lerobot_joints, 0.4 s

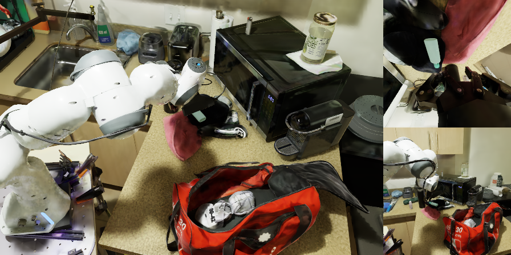R joints -21 54 50 -108 -27 147 -66, 556 343 102, -9 38 -92, -97 -23 0, 58. Camera 319 -641 1059, 19 65 -73, 96 -28 0
{"j1.pos": -21.2, "j2.pos": 53.7, "j3.pos": 49.5, "j4.pos": -107.7, "j5.pos": -26.6, "j6.pos": 147.1, "j7.pos": -66.3, "grip.pos": 66}

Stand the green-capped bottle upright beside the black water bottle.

{"j1.pos": -10.7, "j2.pos": 54.6, "j3.pos": 43.7, "j4.pos": -93.3, "j5.pos": -28.3, "j6.pos": 137.4, "j7.pos": -65.0, "grip.pos": 65}
